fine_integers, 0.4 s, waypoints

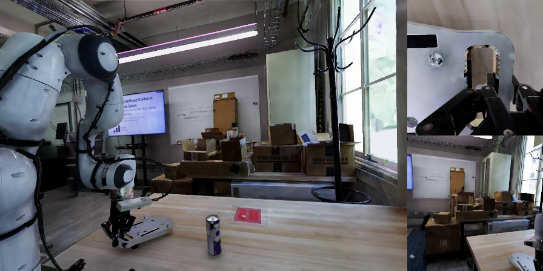R 351 65 44, -18 5 -98, -94 29 19, 20. Camera -212 -494 473, 95 30 -4, 30 -95 -6
35091,6478,4431,17956,-24265,-2261,1991

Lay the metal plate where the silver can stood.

31457,1356,4831,20625,-22091,-1786,0
